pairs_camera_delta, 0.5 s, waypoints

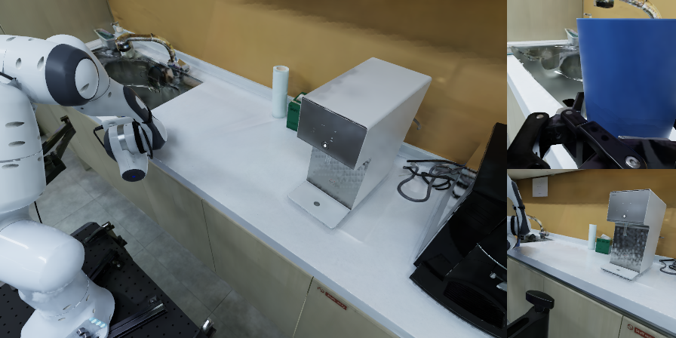R -467 -206 1141, -28 -66 69, 96 -21 19, 76. Camera 751, 0 -70 -71

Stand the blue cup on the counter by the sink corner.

position x=+8 y=-6 z=+8 rotation rx=+1.0 ry=+0.5 rz=+2.3 grip=+1
